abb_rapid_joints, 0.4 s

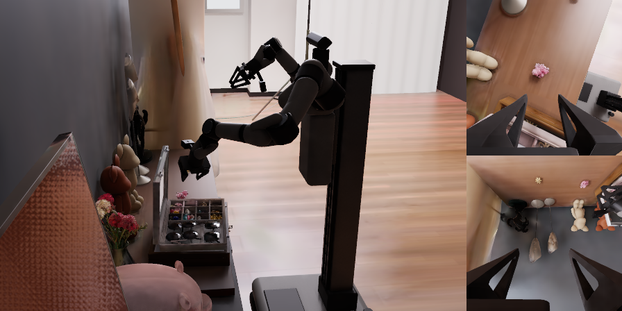R joints 46 72 123 -141 12 -67 -76, 280 -253 399, 78 0 -62, 2 100 2, 89. L joints -47 42 -58 -107 28 49 -29, 468 47 112, 21 -43 -88, -94 -34 -6, 54. Camera 482 1800 838, -9 -93 -34, -100 10 0
T_ROB_R: MoveAbsJ [46.4,71.6,122.9,-140.9,12.5,-66.9,-76.2], vmax, fine, tool0;
T_ROB_R: g_MoveTo 89.4;
T_ROB_L: MoveAbsJ [-46.7,41.9,-57.7,-107.1,27.7,48.8,-28.7], vmax, fine, tool0;
T_ROB_L: g_MoveTo 54.4;

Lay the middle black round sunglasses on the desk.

T_ROB_L: MoveAbsJ [-48.9,49.3,-58.7,-105.8,23.8,41.7,-37.5], vmax, fine, tool0;
T_ROB_L: g_MoveTo 56.4;
